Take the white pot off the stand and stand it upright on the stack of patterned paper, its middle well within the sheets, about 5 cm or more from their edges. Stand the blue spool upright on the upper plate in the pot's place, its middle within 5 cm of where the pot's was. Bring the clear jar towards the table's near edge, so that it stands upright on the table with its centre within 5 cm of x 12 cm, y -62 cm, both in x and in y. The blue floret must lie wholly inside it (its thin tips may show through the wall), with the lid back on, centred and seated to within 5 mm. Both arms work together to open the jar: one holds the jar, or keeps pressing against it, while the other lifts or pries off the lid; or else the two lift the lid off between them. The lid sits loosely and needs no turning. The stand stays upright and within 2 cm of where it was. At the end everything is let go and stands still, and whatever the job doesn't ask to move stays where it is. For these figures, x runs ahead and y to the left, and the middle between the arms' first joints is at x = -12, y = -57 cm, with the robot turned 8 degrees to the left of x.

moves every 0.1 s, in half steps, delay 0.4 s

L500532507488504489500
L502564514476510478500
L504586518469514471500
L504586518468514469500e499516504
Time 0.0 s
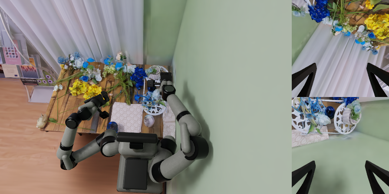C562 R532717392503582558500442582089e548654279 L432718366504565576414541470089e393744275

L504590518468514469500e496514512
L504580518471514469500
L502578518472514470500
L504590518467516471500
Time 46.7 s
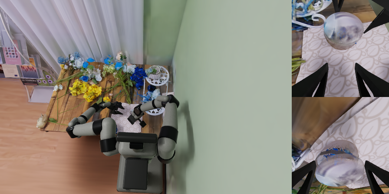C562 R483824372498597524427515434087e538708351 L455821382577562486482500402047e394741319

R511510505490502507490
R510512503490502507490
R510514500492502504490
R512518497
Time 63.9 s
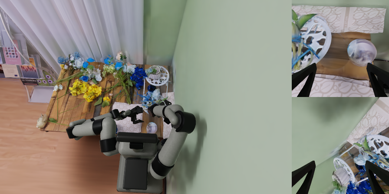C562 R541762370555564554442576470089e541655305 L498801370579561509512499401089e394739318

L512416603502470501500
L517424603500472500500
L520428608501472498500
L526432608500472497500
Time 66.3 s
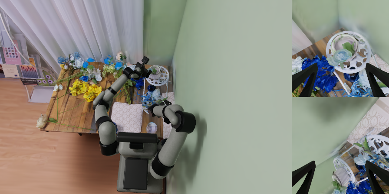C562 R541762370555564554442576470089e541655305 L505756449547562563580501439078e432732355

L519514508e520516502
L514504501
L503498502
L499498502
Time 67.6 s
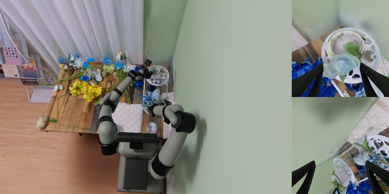C562 R541762370555564554442576470089e541655305 L510768455547562563580501440045e440736357

L503500500500500500484
L503496500
L503496500
hold
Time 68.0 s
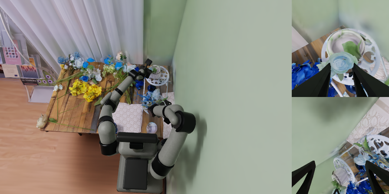C562 R541762370555564554442576470089e541655305 L511768455547562562579500439037e441735357

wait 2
L501496498500514500490
L501494496500528500490
L494492498502532501490
L488492503503530502490
L492490504504532501490
L493490503503532500490
L496490502502532501490
L499492502502532501490
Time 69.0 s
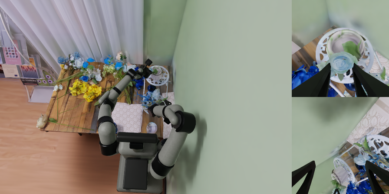C562 R541762370555564554442576470089e541655305 L511768453560562550565499424037e438731357

L504490501503532500490
L508490499503532500490
L511492498502534501490
L511494498500534500490
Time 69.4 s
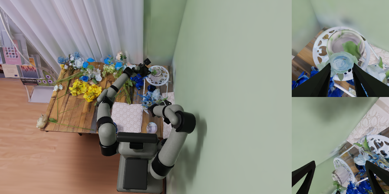C562 R541762370555564554442576470089e541655305 L510769454571562534544499410037e439725358

L510494497500520500490
L511494495500506500490
L507494497
L504492501
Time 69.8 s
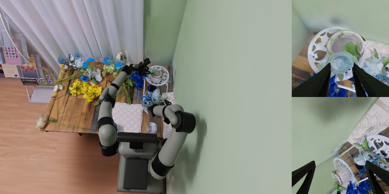C562 R541762370555564554442576470089e541655305 L510769454576562519524500403037e444722359

L503492500
L503494500
L502492501
L502494501
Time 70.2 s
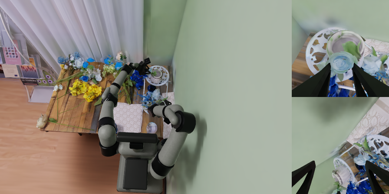C562 R541762370555564554442576470089e541655305 L511768453576563517522500403037e446721360

L500496500
L500496500
L499496502
L499498502
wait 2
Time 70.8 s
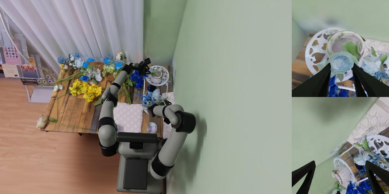C562 R541762370555564554442576470089e541655305 L512768453576563517522500402037e446721360

hold
L499500502500500500525
L499500502500500500525
L500500500500500500519
L501508496
L498510496
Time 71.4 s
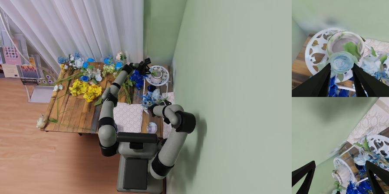C562 R541762370555564554442576470089e541655305 L511768453576563517522500402041e446721360

L498506499
L501506498
L486484495
L473458493
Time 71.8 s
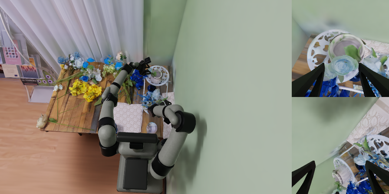C562 R541762370555564554442576470089e541655305 L512766454576562518522501402060e445720360

L466436495494484501500
L470422501490468503500
L503442485491462506500
L532468469491462506500
L556496449488462503500
L561514446485460504500
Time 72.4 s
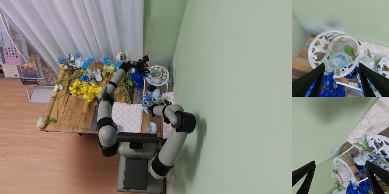C562 R541762370555564554442576470089e541655305 L507757452575563522532495405060e439718359

L564518445486464502500
L563508450489468502500e555582505
L539506469493482500500e540556502
L521508485
